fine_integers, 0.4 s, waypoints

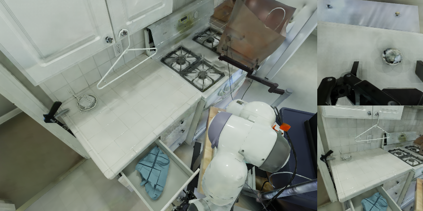R 233 350 -122, 44 -45 -78, 50 84 -20, 87. Camera 314 468 955, 15 -53 -84, -96 -27 0
23313,34973,-12171,5844,24549,-4770,8722

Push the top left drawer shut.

27767,32854,-12273,5698,24412,-4399,8746
